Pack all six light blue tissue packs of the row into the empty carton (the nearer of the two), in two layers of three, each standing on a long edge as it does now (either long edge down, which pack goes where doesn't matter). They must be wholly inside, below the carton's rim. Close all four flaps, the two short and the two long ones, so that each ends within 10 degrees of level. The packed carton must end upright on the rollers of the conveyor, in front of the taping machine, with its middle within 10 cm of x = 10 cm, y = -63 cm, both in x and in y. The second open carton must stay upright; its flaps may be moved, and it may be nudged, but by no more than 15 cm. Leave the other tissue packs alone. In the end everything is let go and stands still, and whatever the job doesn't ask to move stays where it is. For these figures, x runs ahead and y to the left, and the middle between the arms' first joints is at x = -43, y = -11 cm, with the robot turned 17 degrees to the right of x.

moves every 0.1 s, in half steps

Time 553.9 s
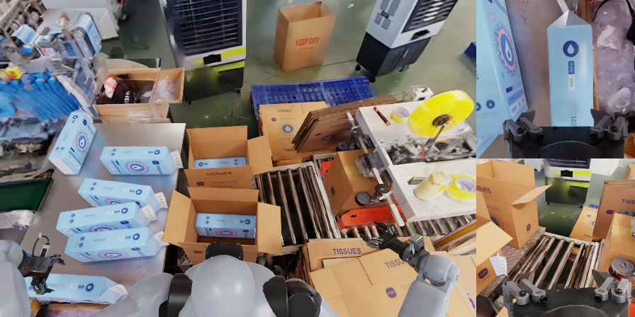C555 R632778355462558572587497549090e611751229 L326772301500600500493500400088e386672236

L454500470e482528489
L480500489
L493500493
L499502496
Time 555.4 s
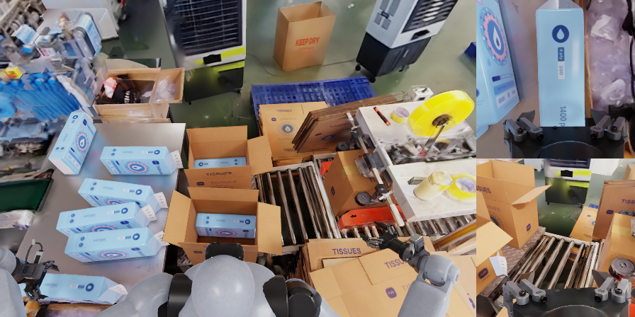C555 R632778355462558572587497549090e611751229 L322777298499600500494500400088e382678234

L506552499
L504542501e482536489
L502538502e482536489
L503538505
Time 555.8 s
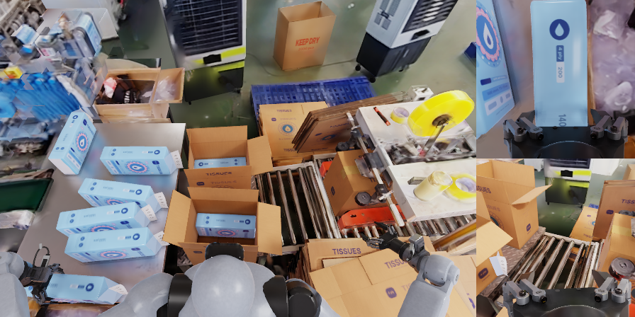C555 R632778355462558572587497549090e611751229 L322786297499600500494500400088e380684232

L504532503
L502526502
L502514502500502498460
L502506502500502498460e494512497
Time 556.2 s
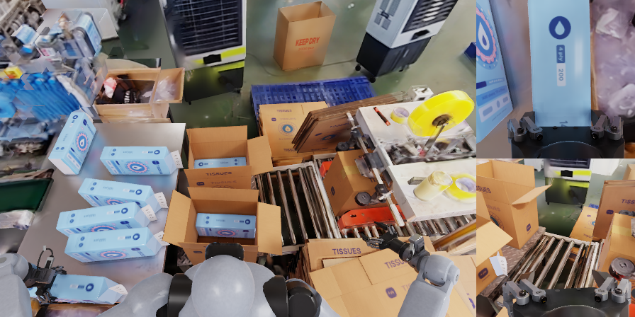C555 R632778355462558572587497549090e611751229 L322790297500600500493500400078e378686232

L500500502500500500460e497510495
L498500502500498500460
L498502502500498500460
L498502502500500500460
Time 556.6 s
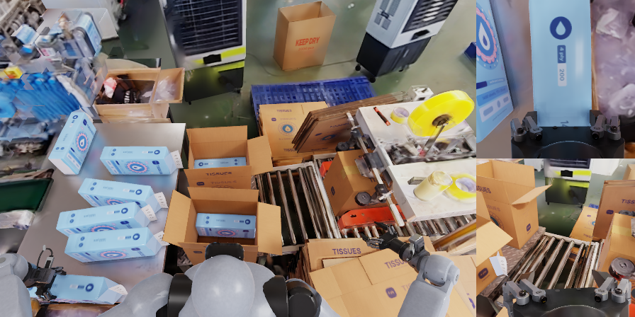C555 R632778355462558572587497549090e611751229 L322790297500600500493500400074e378687231

hold
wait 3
L500488500
L502476500
L516448501
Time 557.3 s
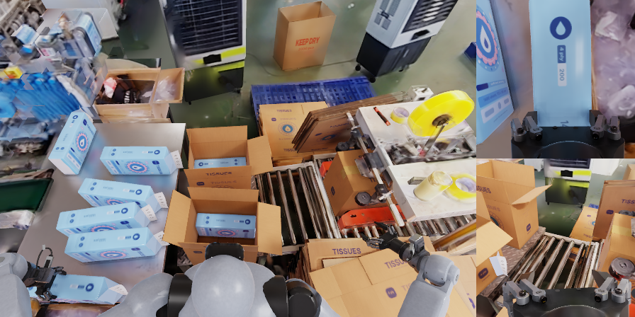C555 R632778355462558572587497549090e611751229 L324787297502600500493500400074e379685231

L528426501
L545402499
L559386497
L565376500499500504490
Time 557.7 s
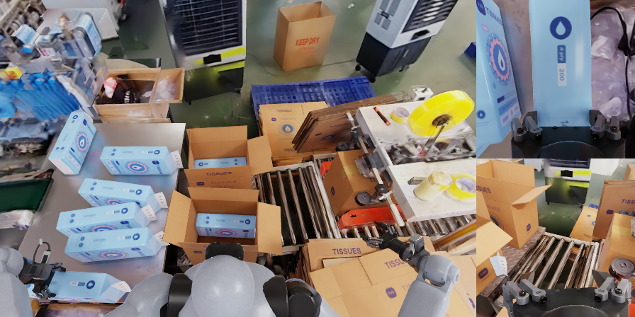C555 R632778355462558572587497549090e611751229 L335768297502600500494500400073e391675229

L568378503e595412513
L579392513e598416520
L589402516495500505490
L606426531495502503490
